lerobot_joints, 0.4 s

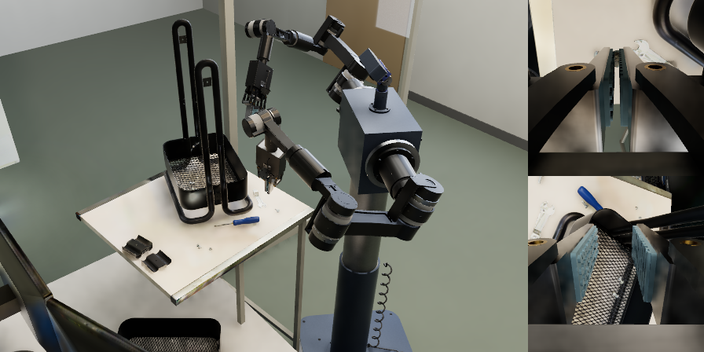R joints 33 24 -100 129 79 -94, 404 -167 305, 25 62 -74, 61 49 62, 25. L joints -21 75 -77 64 -84 69, 358 9 135, 0 -30 -96, 74 -64 20, 3. Camera 539 1559 1251, -9 -82 -56, -99 10 0
{"right_j1.pos": 32.8, "right_j2.pos": 24.5, "right_j3.pos": -99.9, "right_j4.pos": 129.1, "right_j5.pos": 78.6, "right_j6.pos": -93.7, "right_grip.pos": 30, "left_j1.pos": -21.0, "left_j2.pos": 74.9, "left_j3.pos": -76.9, "left_j4.pos": 63.7, "left_j5.pos": -84.4, "left_j6.pos": 68.7, "left_grip.pos": 4}

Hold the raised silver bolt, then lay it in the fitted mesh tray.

{"right_j1.pos": 32.8, "right_j2.pos": 24.5, "right_j3.pos": -99.9, "right_j4.pos": 129.1, "right_j5.pos": 78.6, "right_j6.pos": -93.7, "right_grip.pos": 32, "left_j1.pos": -23.8, "left_j2.pos": 55.0, "left_j3.pos": -90.2, "left_j4.pos": 55.5, "left_j5.pos": -77.2, "left_j6.pos": 82.8, "left_grip.pos": 0}
